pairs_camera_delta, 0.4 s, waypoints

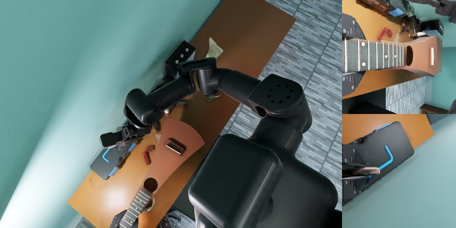R -254 139 898, -51 37 78, -37 -91 19, 19. L -170 433 811, 47 -60 64, 84 53 -12, 51. Camera 1041, 0 -21 -98

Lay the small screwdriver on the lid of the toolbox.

R: position x=-1 y=+6 z=+11 rotation rx=+0.0 ry=+0.1 rz=-0.2 grip=-19 | L: position x=-1 y=+0 z=+0 rotation rx=+0.1 ry=-0.3 rz=+0.1 grip=-41
